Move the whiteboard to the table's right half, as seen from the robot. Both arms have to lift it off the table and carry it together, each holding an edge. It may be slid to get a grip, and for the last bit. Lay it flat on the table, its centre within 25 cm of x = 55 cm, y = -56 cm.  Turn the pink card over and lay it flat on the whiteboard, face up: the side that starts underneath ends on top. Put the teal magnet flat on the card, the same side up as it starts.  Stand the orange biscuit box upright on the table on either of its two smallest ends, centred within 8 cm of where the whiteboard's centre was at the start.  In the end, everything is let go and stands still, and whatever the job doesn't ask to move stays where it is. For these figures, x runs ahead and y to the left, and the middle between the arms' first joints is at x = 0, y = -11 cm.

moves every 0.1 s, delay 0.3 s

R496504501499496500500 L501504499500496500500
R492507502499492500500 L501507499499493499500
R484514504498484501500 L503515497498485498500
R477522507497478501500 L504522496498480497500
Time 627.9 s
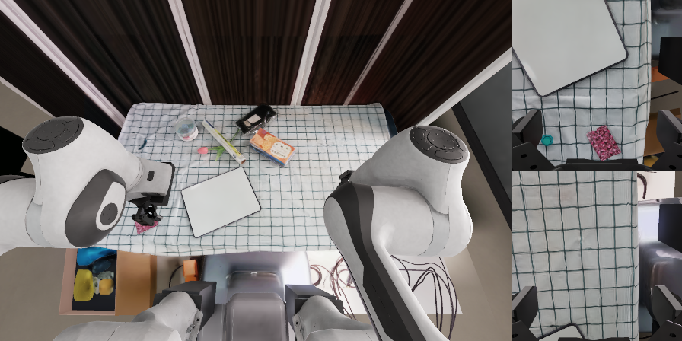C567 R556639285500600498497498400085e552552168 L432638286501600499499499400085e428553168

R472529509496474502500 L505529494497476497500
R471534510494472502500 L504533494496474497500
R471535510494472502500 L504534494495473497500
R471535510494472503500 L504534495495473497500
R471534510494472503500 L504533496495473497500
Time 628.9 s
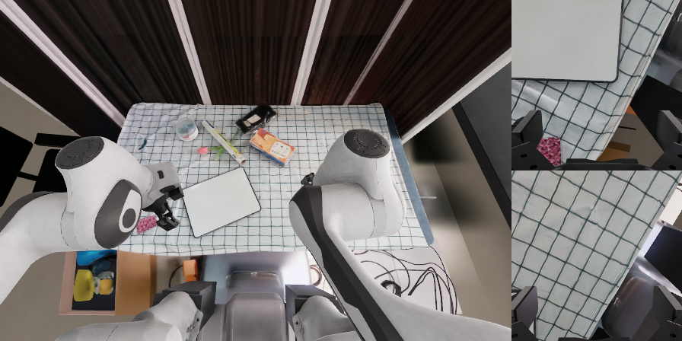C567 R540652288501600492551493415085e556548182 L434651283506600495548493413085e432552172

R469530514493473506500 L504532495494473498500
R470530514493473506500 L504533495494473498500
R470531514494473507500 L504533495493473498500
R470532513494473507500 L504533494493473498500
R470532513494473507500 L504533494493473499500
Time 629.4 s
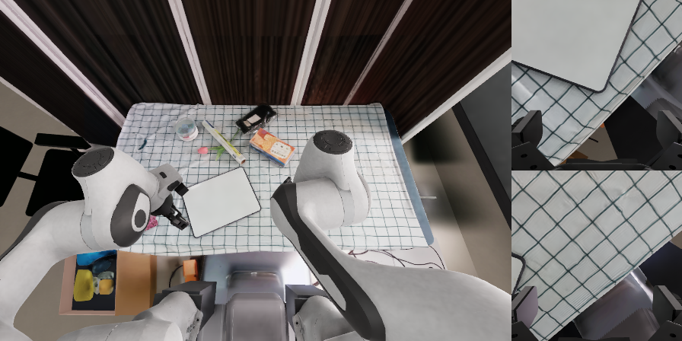C567 R530661290500599487578492438085e556545194 L436660282511599492573487433085e434550177

R470531513494473507500 L504533495493473499500
R469531513494473507500 L504532494492473499500
R470532513494473507500 L504532494492473499500
R470532513495473507500 L504532494492473499500
R469533513495474508500 L504533494492473499500
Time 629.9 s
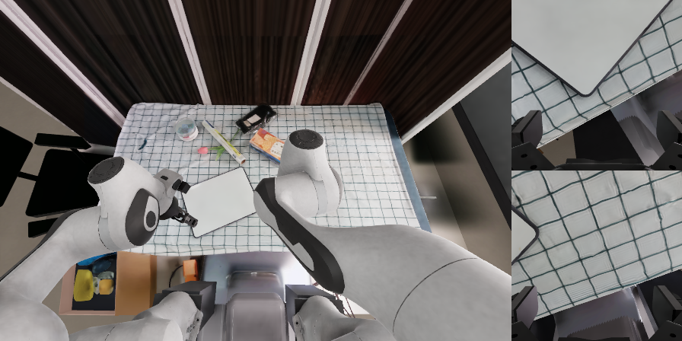C567 R520670293499598482595496470085e552545208 L438670280515598490591482462085e435548183

R469534513495474508500 L504534494492473499500
R468535512495474508500 L503536494491473500500
R468538512495473508500 L503538493491474500500
R467540512495473508500 L503540493490474500500
R467544511495474509500 L504543493490474500500
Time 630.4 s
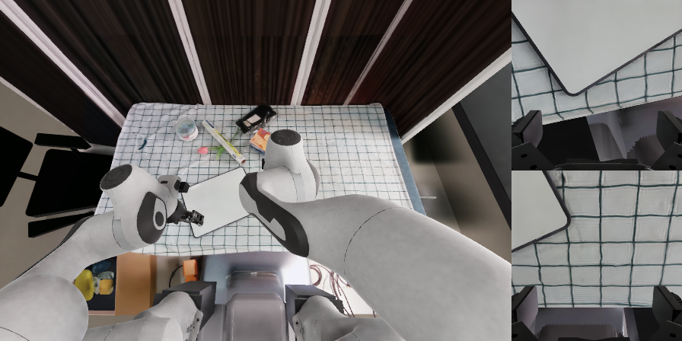C567 R510679296498597477600503504085e546547221 L440679278519597487598480494085e435546192

R467547511495474509500 L504545493490474500500
R473551509495481507500 L503549494492480500500
R480551508496487505500 L502549495494486500500
R486547506497492504500 L501546496495490499500
R490540505498495503500 L502539497496493499500
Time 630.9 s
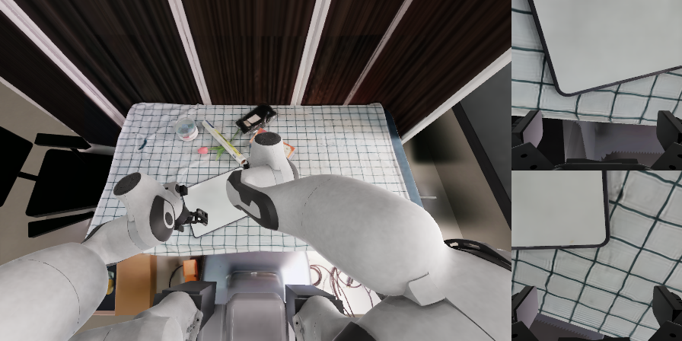C567 R501691299498596472592512536085e539552234 L441691277523596485595482526085e434545206

R492532503498497503500 L502533499497496499500
R493526503498499502500 L503527502498498499500
R494522502 L503522503
R495519502 L503519503
R495519502 L503517502
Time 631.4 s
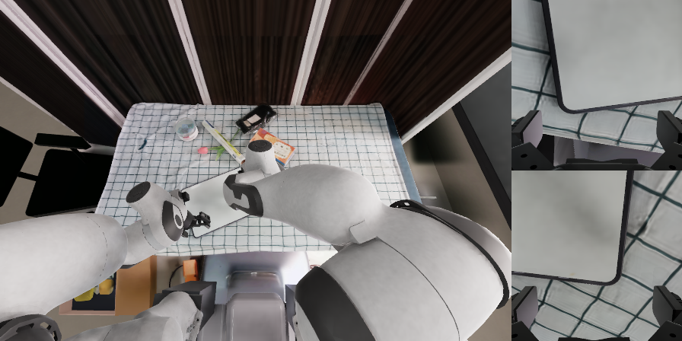C567 R498705300499595470588515544085e534558245 L441704275524596483592484536085e431547224

R495518502 L503516501
R495518501 L503516501
R495518501 L503516501
R495516501 L502515501
R495514501 L502512501
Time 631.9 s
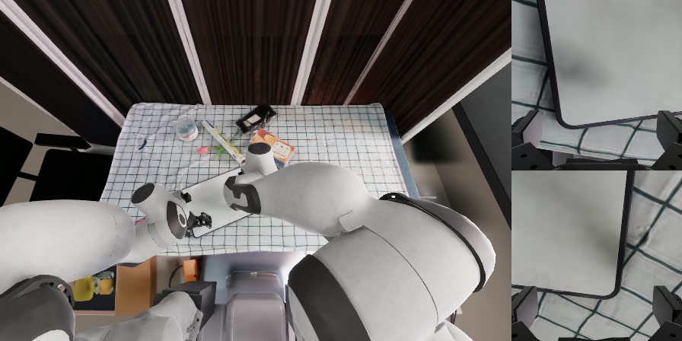C567 R497709300499595470588515544085e533561247 L441709275524596482592484537085e429549231

R495511501 L502510501
R495509502 L502508501
R495508501 L502506501
R495508501 L502506501
R496508501 L501506500
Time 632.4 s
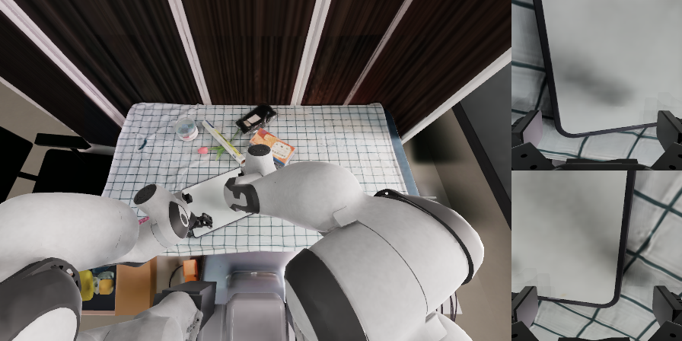C567 R497711300499595470588515545085e532562249 L441711275524595482592484537085e429550234

R498507501 L501505500
R498505501 L501504500
R498504501 L501502501
R497503501 L502502501
R497502501 L502501501
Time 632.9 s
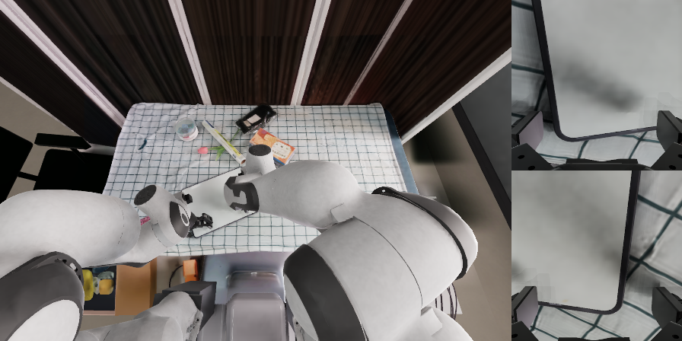C567 R497712300497595469588517544085e532563250 L441712275525595483591483537085e428551236

R498502501
hold
hold
hold
hold
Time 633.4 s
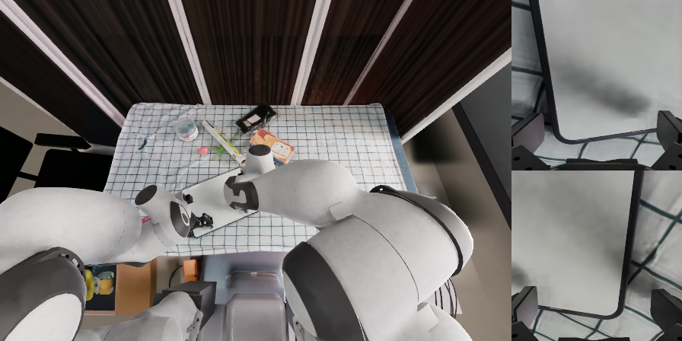C567 R496713300497595469588517544085e532564251 L441713275525595482591483537085e428551237

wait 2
R499498499 L500498501
R497497500 L499497502
R494495500 L499495503
R491493500 L498493504
R490493498 L500493504
R491494496 L501494503
R491495495 L503494503
R491496493 L504495503
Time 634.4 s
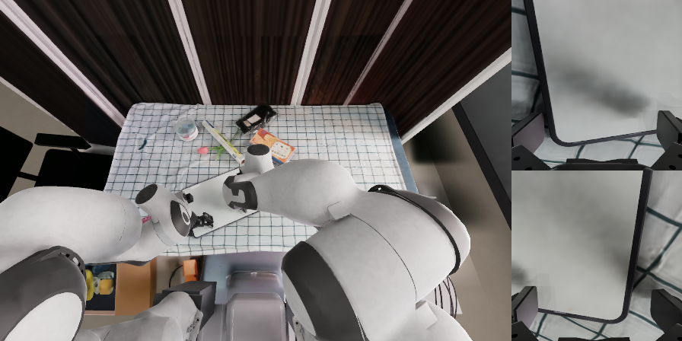C567 R495713301497595469588518545085e531564251 L442713276525595482591483537085e428551237

R490496492 L507495504
R488496491 L510494505
R487493490 L513492505
R485490489 L516489506
R484483485 L517484504
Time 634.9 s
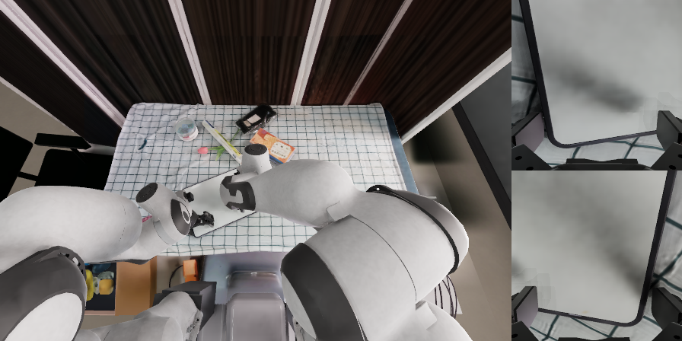C567 R492712301496595469587518546085e531564251 L442713277526595483591482537085e428551237

R483477480500502499500 L519478502499502500500
R486473468497504499500 L520475494498505498500
R490472456495507500500 L521473485497508497500
R493473441491509501500 L520475476495511495500
R494474430488511502500 L519476472494514494500
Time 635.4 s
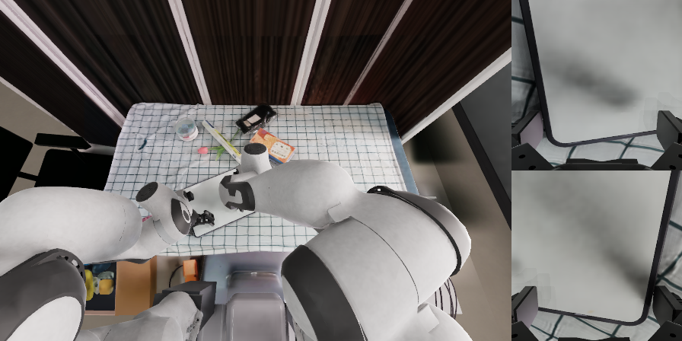C567 R492711301496595470588518545085e531563250 L443712278526595483591482538085e428551236

R491476435489509502500 L517478477496513495500
R489477433489508503500 L514480477496513494500
R487478431489508504500 L513480476495513493500
R485479438490507504500 L512481480495512494500
R483478435490506505500 L511481478495513493500
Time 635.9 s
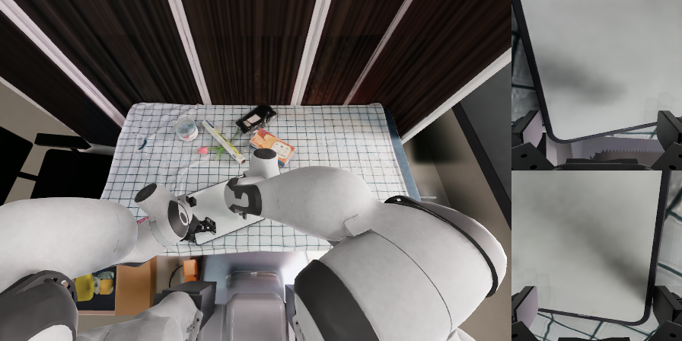C567 R496708290491593463592522533085e534559246 L446709269531591474593478531085e429549231

R482477432489507506500 L510481475495514492500
R480477439490506505500 L509482477495512493500
R478477435490506506500 L508482474495513493500
R476477434490506507500 L507481472494514493500
R475478441492505507500 L508482474494513493500
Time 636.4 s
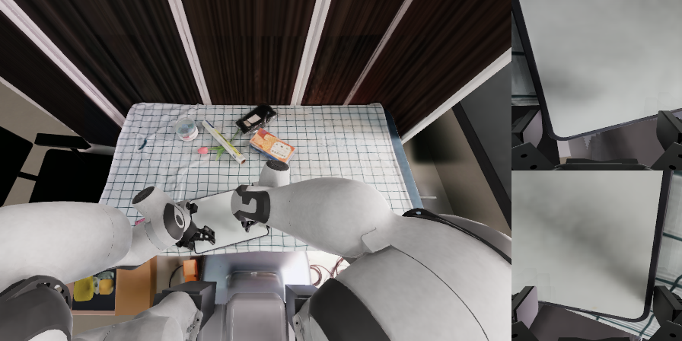C567 R499708276483588456594528520085e537556241 L447708260534587465594471521085e429548230

R475483445493504506500 L508487474495512494500
R475488450494504506500 L508492474495511494500
R475497457496504505500 L508499475495510496500
R476504464497503504500 L508506475495508497500
R480502474498501505500 L504506479495507496500
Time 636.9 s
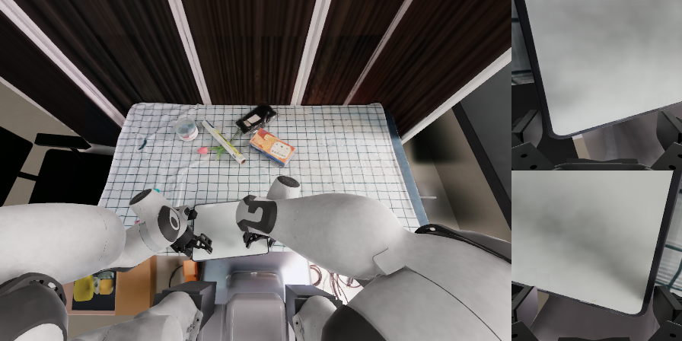C567 R499707260475583450594533508085e539553237 L445707254536583458593465510085e428548230

R485499482498500506500 L500505481496505496500
R494497486499500508500 L493502484496504493500
R503495489499500509500 L485499487497502492500
R510494493501501514490 L480497491499501486490
R517494495502503518490 L474497496501500482490
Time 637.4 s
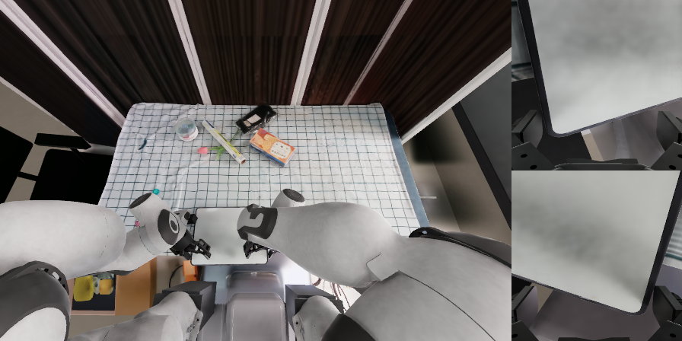C567 R499710252469581451593537504085e538553236 L444709250536582456592462504085e426549232

R522494496504504522479 L470497501503498478479
R525495496505505524488 L470497503504497476488
R520496495503504518489 L479498501503497482490
R517499495503505516491 L484502502503497484492
R511501495502505515492 L489504502502497485492
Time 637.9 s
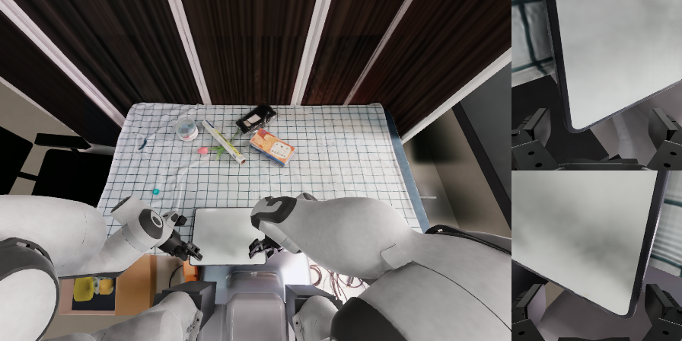C567 R501709253452575455583555504069e542553238 L437708250550575458583445501068e420551235

R507501494501504512492 L494503500501498487493
R503504493500503509500 L498505499500497490500
R500505494499503506500 L501506498499497493500
R496506495499502505500 L504505498499497495500
R495506497499502505500 L505505497499498496500
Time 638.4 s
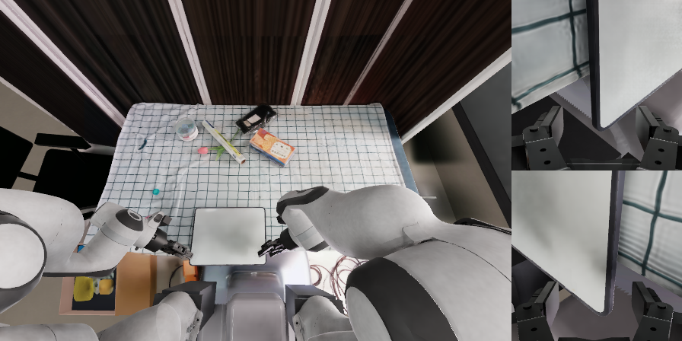C567 R506710254436567463571570503055e547555243 L431710252565567465571430499055e411555241

R493504497499501504500 L507502497499498497500
R491502497498501503500 L508500496
R492500496498501502500 L507498496
R493498495 L505497496
R495497494 L502497495
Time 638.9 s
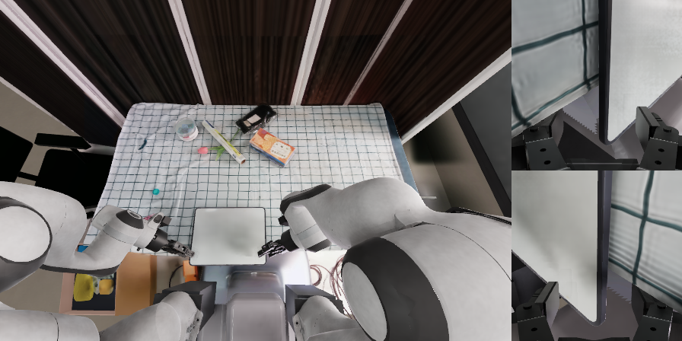C567 R505712254432565465568573502055e548557247 L432713253570564467567426500055e407558245

R497497494 L501497495
R497497494 L501497495
R497497494 L501497495
R498497494 L501497495
R499498495 L501497495
R500499496 L500497495
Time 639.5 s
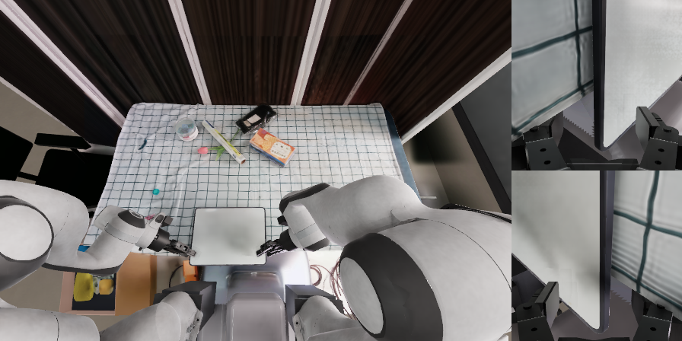C567 R504713255431564466568574501055e548558248 L434713253570563467567425500055e407559246

R502499497 L500497497
R502499497 L499498498
R503499498 L499498500
R502499499 L499498500
L499498500
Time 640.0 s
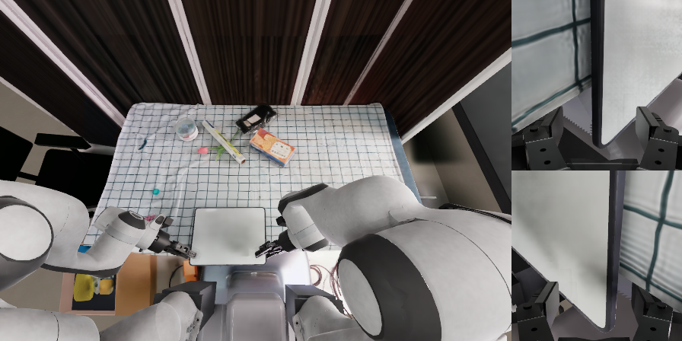C567 R503712253431563465567574501055e547558248 L434713252571562467566425501055e407559246

L499498500
L499498500
L499498500
L499498500
L499498500
L499498499
R500499501
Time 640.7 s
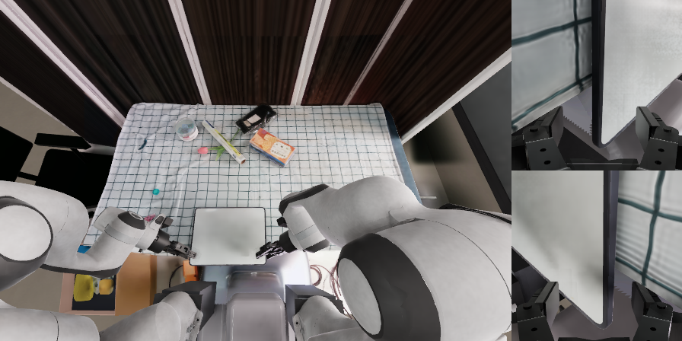C567 R503712253431563464567574500055e547558248 L434713252571563467567425501055e407559245

hold
R500499501
R500499501
hold
hold
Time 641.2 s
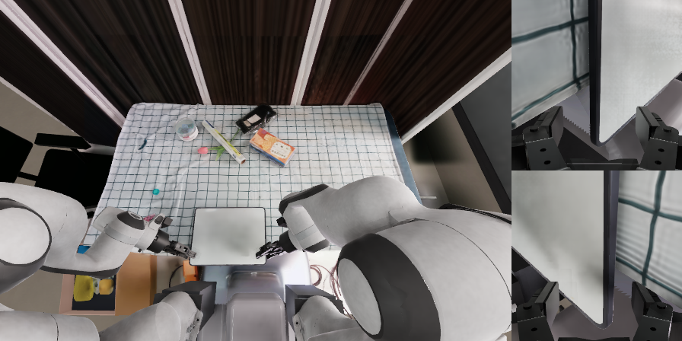C567 R503712253431563465567574501055e547558248 L434712252571563467567426501055e407558245

R501499501 L501501500
hold
R503499500 L504501500
R504500500 L506501500
R505500499 L507501500
R504500498 L507501501
R504500498500499501460 L507501501500500500460
R503499497500499501460 L506501502500500500460
R503499497500499501460 L506501502500500501460
R503500497500498501461 L505501503500500501463
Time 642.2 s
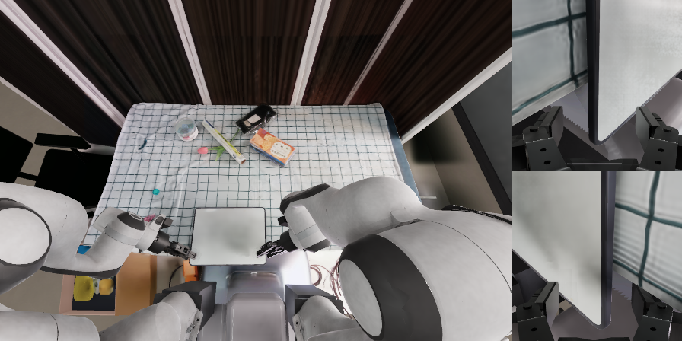C567 R504712254431563466567574500054e548558248 L434712252571562467567425501054e407558245

R503500497500498500475 L505501503500500501479
R502500497499499500477 L505502502500500501481
R502500497499499499478 L505502502500500501481
R501500497499499499478 L504502502500500501481
R501501497 L504502502
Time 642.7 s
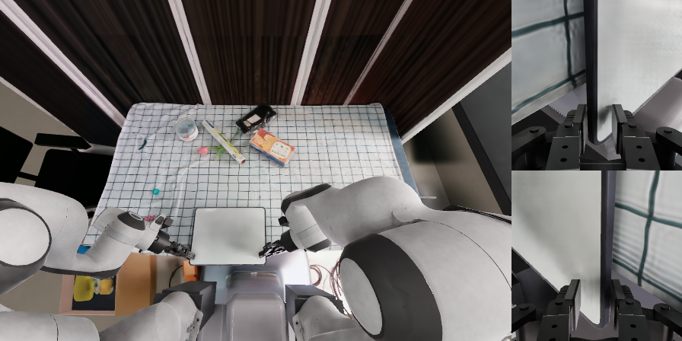C567 R504712254430563466567575501023e548558248 L435712252571562467566425501020e408558245

R499501497 L503502502
R498501497 L502502502
R498501497 L501502501
R499493498 L503494502
R501485498 L506486503
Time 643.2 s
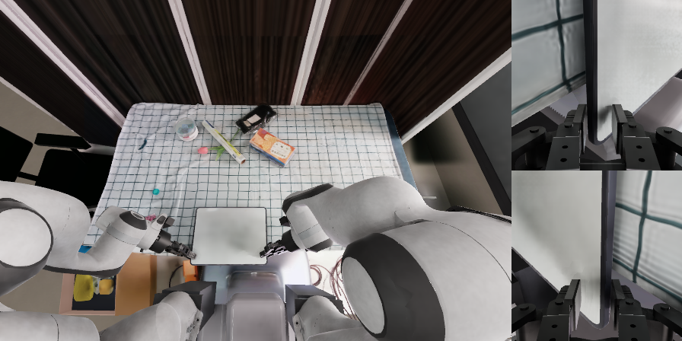C567 R505712254430563466567575501023e549557247 L436712252570562466567425501020e408558244

R510470502 L516472506
R517457505 L524458510
R531449513 L539449517
R541446518 L549445523
R545454518502501502490 L552452523
R543463516502501503490 L551461521
